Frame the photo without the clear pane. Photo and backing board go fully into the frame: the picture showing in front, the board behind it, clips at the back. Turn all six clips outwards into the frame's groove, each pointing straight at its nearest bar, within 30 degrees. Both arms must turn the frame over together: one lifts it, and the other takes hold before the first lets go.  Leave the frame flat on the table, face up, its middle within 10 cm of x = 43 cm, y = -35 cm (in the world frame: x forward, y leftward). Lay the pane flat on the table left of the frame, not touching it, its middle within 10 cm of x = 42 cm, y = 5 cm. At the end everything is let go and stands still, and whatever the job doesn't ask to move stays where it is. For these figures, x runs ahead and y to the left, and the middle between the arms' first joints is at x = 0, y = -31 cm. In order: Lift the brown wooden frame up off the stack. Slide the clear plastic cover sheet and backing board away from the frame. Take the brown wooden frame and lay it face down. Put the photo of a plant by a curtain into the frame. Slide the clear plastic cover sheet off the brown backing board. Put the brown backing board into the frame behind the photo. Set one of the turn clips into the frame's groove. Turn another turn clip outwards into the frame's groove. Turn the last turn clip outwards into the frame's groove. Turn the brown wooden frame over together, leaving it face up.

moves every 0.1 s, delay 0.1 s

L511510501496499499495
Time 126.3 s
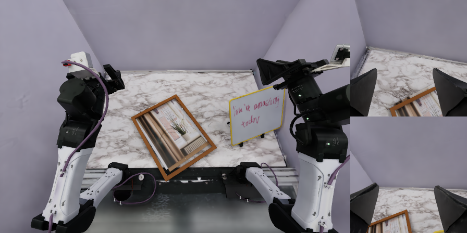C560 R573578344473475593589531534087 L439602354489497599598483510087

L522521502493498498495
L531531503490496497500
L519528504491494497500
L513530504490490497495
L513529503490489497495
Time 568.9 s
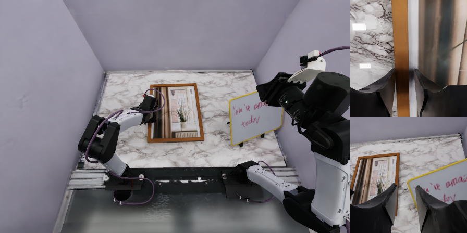C560 R578602339492527596598517503031 L464710364498582557600500504030

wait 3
L500499501
L500498501
L500497501
L500495501
L500492501501500500505
L501489502501500500505
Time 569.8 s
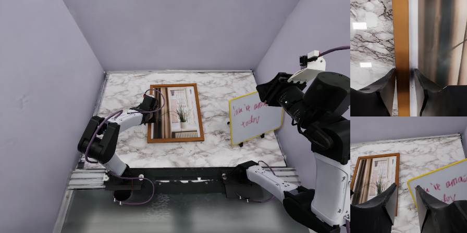C560 R578602339492527596598517503031 L463710363497583556600500504030

L501481503
L502474506
L503459509503500499500
L506444514506500498500
L506428516511500497500
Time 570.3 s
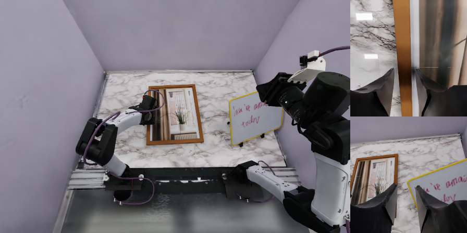C560 R578602339492527596598517503031 L461707358494588548600505504034

L505419515515500496500
L499416506520500496500
L494416499523500496500
L489417494526500497500
L488418491527500498500
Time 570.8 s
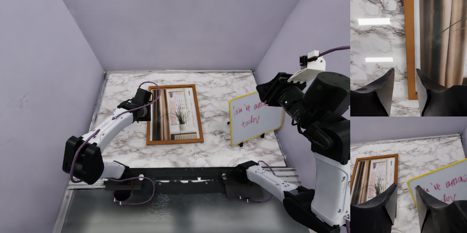C560 R578602339492527596598517503031 L458683353497581558600502503034

L487422489527500499500
L487424487525499500500
L486424487525499500500
L485420488526499499500
L485413489528499498500
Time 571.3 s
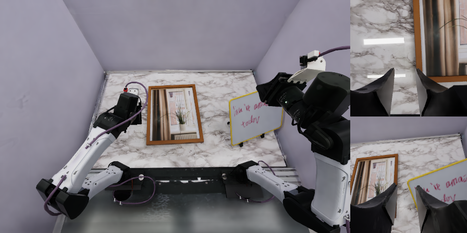C560 R578602339492527596598517503031 L452662341497568573600503501034

L490428497524498498500
L491428496524498498500
L495447503518498498500
L498456507516498497500
L500462511515498496500
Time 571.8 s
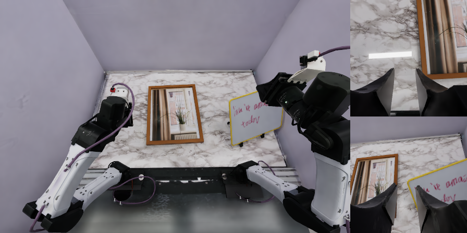C560 R578602339492527596598517503031 L448649336497558581600504501034

L502465513514498495500
L504465514514498495500
L504465515514498494500
L504467514514498494500
L505475513511498495500
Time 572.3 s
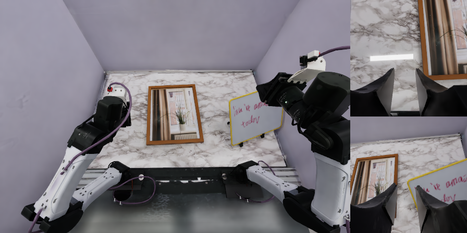C560 R578602339492527596598517503031 L447645335496555584600504501034

L505483511509499496500
L505488509506500497500
L504492507504500497500
L503496504
L502499502
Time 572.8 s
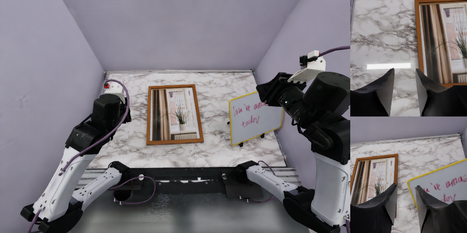C560 R578602339492527596598517503031 L448640339497547588600501503034

hold
L500502499
L500502499
L500502499
L501502499
L501502499
L501502499
L500502499
